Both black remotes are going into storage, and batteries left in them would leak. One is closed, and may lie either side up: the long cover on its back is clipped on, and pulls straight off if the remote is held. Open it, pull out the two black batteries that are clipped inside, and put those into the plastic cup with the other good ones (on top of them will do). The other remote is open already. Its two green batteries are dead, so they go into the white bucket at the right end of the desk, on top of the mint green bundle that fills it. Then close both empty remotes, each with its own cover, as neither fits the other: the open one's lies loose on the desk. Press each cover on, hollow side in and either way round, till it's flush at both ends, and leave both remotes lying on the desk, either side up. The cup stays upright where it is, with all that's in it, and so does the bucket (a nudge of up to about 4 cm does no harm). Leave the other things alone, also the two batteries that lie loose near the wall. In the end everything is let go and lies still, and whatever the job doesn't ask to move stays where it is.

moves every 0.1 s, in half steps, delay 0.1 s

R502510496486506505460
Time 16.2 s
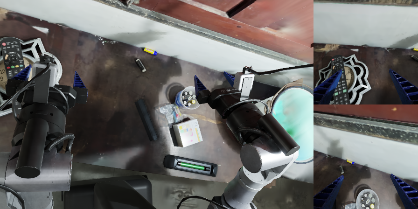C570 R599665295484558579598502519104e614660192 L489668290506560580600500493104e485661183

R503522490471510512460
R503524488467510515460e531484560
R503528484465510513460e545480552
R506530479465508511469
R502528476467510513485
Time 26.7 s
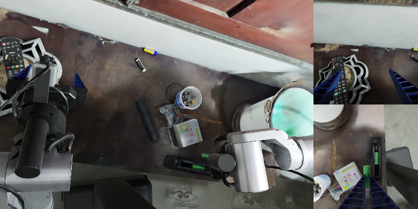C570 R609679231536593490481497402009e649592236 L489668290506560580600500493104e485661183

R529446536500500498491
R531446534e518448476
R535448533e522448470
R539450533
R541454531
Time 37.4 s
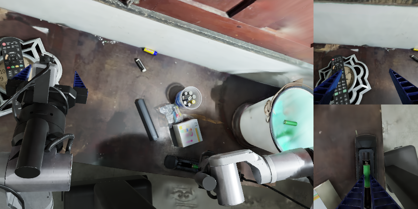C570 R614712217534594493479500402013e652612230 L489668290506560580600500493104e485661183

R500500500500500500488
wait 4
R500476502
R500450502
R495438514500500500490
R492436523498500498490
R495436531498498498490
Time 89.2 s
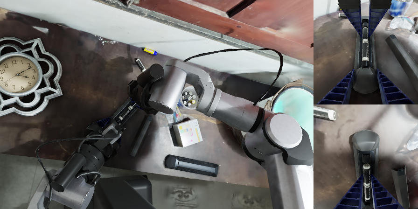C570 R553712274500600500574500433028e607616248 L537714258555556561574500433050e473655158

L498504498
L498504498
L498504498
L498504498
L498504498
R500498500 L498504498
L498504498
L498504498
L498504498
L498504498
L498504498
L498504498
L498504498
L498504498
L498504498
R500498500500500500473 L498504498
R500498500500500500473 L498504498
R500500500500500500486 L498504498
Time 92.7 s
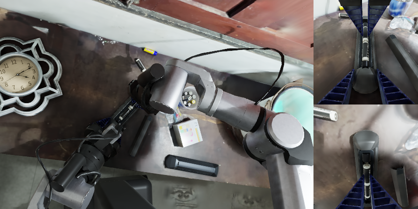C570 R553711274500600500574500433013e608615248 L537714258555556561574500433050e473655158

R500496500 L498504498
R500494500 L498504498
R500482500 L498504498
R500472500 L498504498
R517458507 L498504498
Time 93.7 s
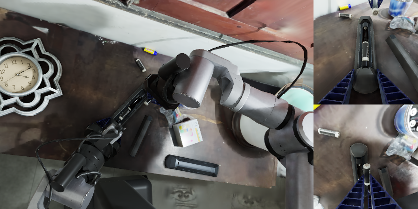C570 R566697277500600499574500433013e621607248 L537714258555556561574500433050e473655158

R561474511e553494487 L498504498
R563478511e553498484 L498504498
R565484509 L498504498
R567486508 L498504498
R569492506 L498504498
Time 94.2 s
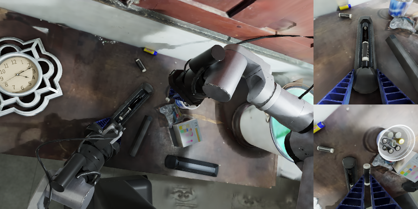C570 R582691281500600499575500434013e633604245 L537714258555556561574500433050e473655158

R567496506 L498504498
R538498503 L498504498
R530508501500502500490 L498504498
R534514501 L498504498
R542516502500504500490 L498504498
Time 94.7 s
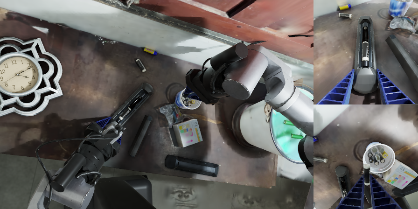C570 R594691282500600499575499434013e640603242 L537714258555556561574500433050e473655158

R524510502 L498504498
R510516499 L498504498
R502522500 L498504498
R504526498e498522496 L498504498
R502520500e500520496 L498504498
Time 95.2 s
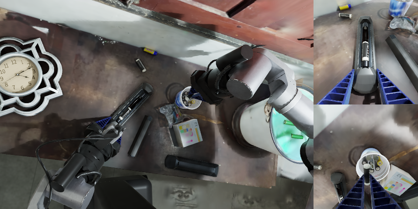C570 R598696282500600500574500433013e642604240 L537714258555556561574500433050e473655158

R500516500 L498504498
R500512500 L498504498
R502512500 L498504498
R502514500 L498504498
R502516500 L498504498
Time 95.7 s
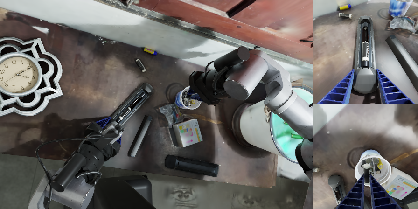C570 R598699282500600499574500432013e642607240 L537714258555556561574500433050e473655158

R500510500 L498504498
R500504500 L498504498
L498504498
L498504498
L498504498
L498504498
L498504498
L498504498
R500502500502500500514 L498504498
R500500500502500500514 L498504498
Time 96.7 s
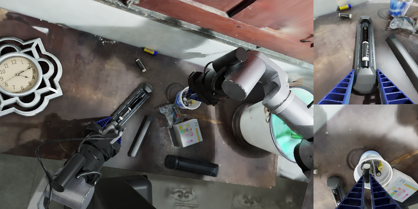C570 R598700282500600500574500432014e641608240 L537714258555556561574500433050e473655158

R502500498500500500512 L498504498
L498504498
L498504498
L498504498
L498504498
R498474498 L498504498
R496450498 L498504498
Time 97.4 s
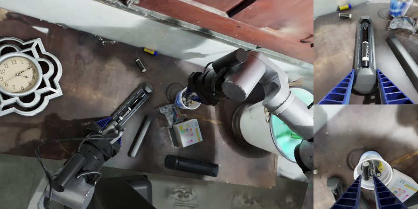C570 R599699281500600500574500432027e641607240 L537714258555556561574500433050e473655158

R468454499 L498504498
R445474493500498500500 L498504498
R431492486 L498504498
R433502486498496500500 L498504498
R432510482 L498504498
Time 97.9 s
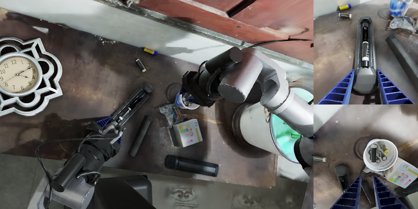C570 R586693279500600499574499433027e637606243 L537714258555556561574500433050e473655158

R434512483 L498504498
R434514483e457528512 L498504498
R434514483e453530510 L498504498
R432516480 L498504498
R436516481 L498504498
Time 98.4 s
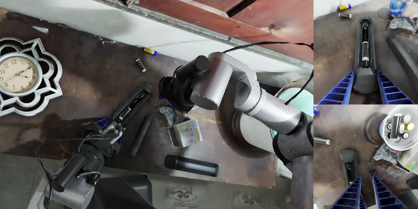C570 R569696274500600498574499433027e625611246 L537714258555556561574500433050e473655158

R436516481 L498504498
R436516481 L498504498
R436518479 L498504498
R436520481 L498504498
R461512489e468520497 L498504498
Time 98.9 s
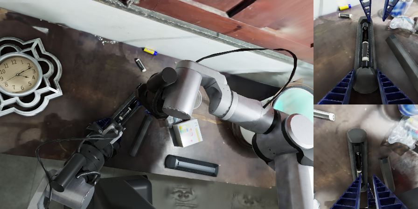C570 R553701268500600498575499433027e614615247 L537714258555556561574500433050e473655158

R469514491502500500500e473520494 L498504498
R467520489 L498504498
R462520483 L498504498
R481512494502502500500 L498504498
R492516497 L498504498
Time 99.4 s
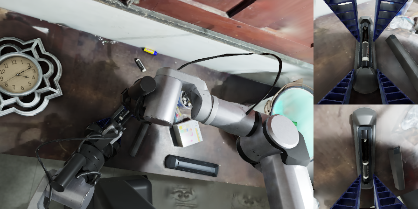C570 R546705266500600500574499433027e607619246 L537714258555556561574500433050e473655158

R496522498 L498504498
R496524498 L498504498
R496518500 L498504498
R498514500 L498504498
R498512498 L498504498
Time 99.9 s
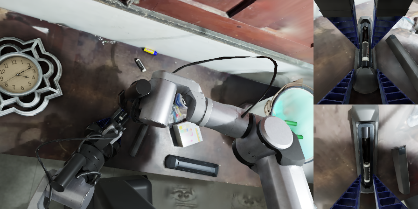C570 R545709266500600500574500433027e605621245 L537714258555556561574500433050e473655158

R498512498 L498504498
R496512498 L498504498
R496512500 L498504498
R498508500 L498504498
L498504498
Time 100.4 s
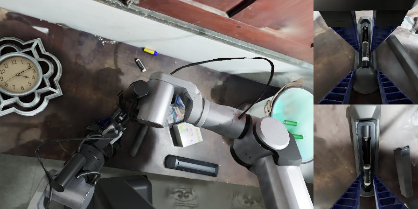C570 R545712266500600500574500433027e604622245 L537714258555556561574500433050e473655158

L498504498
L498504498
L498504498
L498504498
L498504498
L498504498
R498500500500500500473 L498504498
R498500500500500500473 L498504498
R498500500500500500486 L498504498
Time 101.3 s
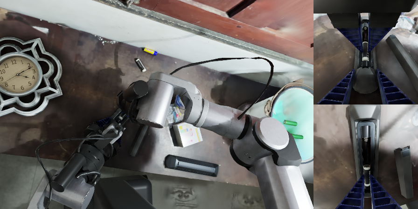C570 R545712266500600500574500433013e604622245 L537714258555556561574500433050e473655158

R498500500500500500488 L498504498
R498500500500500500488 L498504498
R498500500500500500488 L498504498
L498504498
L498504498
L498504498
L498504498
L498504498
L498504498
L498504498
L498504498
R498496500 L498504498
R498494500 L498504498
R498494500 L498504496
R498492500 L498504496
R498490500 L498504498
R498490500 L498504496
R498490500 L498504496
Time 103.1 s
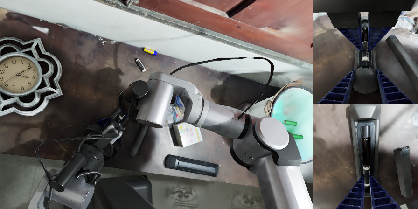C570 R545711266501600500574499433013e604622245 L537714258555556561574500433050e473655158

R498488500 L498504498
R498480500 L498504498
R498472500 L498504498
R516462505 L498504498
R535454513 L498504498
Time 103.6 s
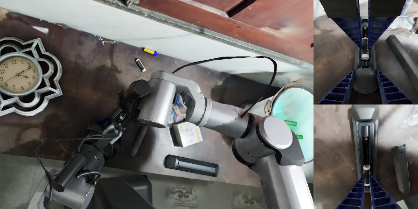C570 R546706266500600500574499433013e607620246 L537714258555556561574500433050e473655158

R552458520 L498504498
R556462517 L498504498
R560468517500498502490 L498504498
R561472515 L498504498
R563476513 L498504498
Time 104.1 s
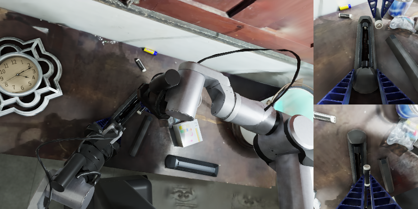C570 R560697271500600500575500433013e620615246 L537714258555556561574500433050e473655158

R563476513 L498504498
R563478513 L498504498
R565480513e547498484 L498504498
R565482511e546500480 L498504498
R565484511 L498504498
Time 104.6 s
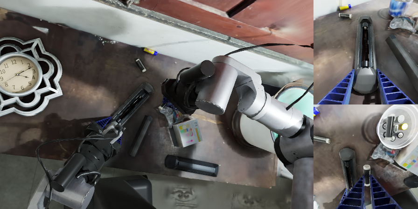C570 R577692274500600500575500434013e633611243 L537714258555556561574500433050e473655158

R567486510 L498504498
R567488510 L498504498
R565492511 L498504498
R565496511 L498504498
R541498507 L498504498
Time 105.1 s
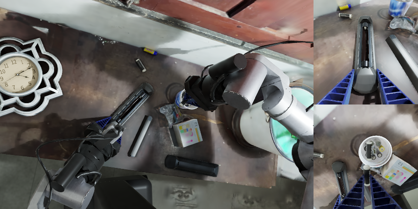C570 R594690277500600500575500434013e643609238 L537714258555556561574500433050e473655158

R535506505 L498504498
R537510505 L498504498
R545512504 L498504498
R522506502e509510489 L498504498
R508512499e501516494 L498504498
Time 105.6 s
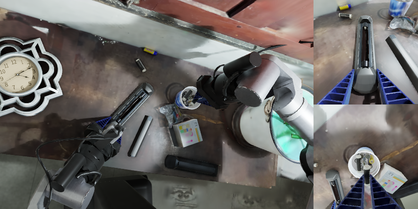C570 R602692278500600500575500434013e647608235 L537714258555556561574500433050e473655158

R502518500 L498504498
R504520500 L498504498
R504516500 L498504498
R502514498 L498504498
R502512500 L498504498
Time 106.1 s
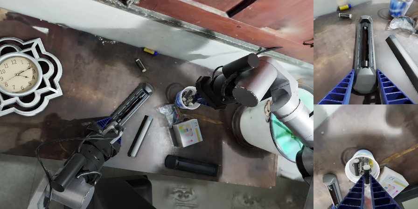C570 R603696278500600500575500433013e647611234 L537714258555556561574500433050e473655158

R502512500 L498504498
R502512500 L498504498
R502510498 L498504498
R502506498 L498504498
L498504498
